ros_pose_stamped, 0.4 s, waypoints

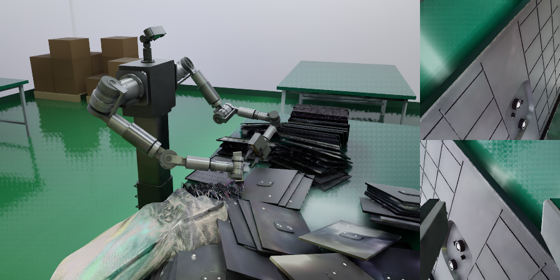R 473 76 57, -18 78 -60, 25 -55 -79, 41. L 492 226 61, -34 -73 -60, -37 -48 80, 74. Camera 944 -1677 905, -32 88 -34, 94 34 0
right_pose: {position: {x: 0.4726, y: 0.0759, z: 0.0568}, orientation: {x: -0.880, y: -0.157, z: 0.025, w: 0.447}}
right_gripper: {position: 0.0410}
left_pose: {position: {x: 0.4925, y: 0.2259, z: 0.0607}, orientation: {x: 0.858, y: -0.249, z: -0.068, w: 0.445}}
left_gripper: {position: 0.0742}

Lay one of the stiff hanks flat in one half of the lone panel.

right_pose: {position: {x: 0.4819, y: 0.0730, z: 0.1232}, orientation: {x: -0.878, y: -0.158, z: 0.023, w: 0.451}}
right_gripper: {position: 0.0305}
left_pose: {position: {x: 0.5010, y: 0.2261, z: 0.1242}, orientation: {x: 0.858, y: -0.250, z: -0.066, w: 0.445}}
left_gripper: {position: 0.0799}
